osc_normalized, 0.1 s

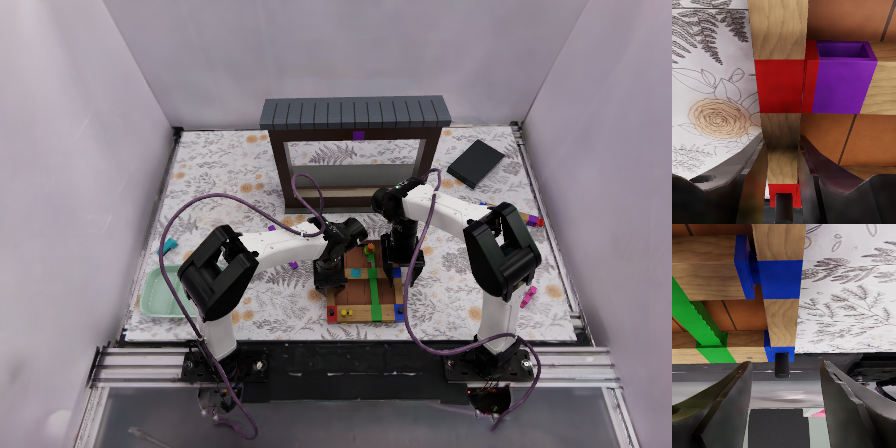R 191 -116 61, -27 -1 -96, -1 -100 1, 45. L 181 59 23, 8 1 -100, 4 -100 0, 20. Camera -179 23 949, 51 2 -86, 0 -100 -2

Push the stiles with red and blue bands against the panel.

[-0.001, 0.003, 0.001, 0.000, 0.000, 0.000, 0.01, 0.000, 0.000, 0.000, -0.008, -0.003, 0.000, 1.00]
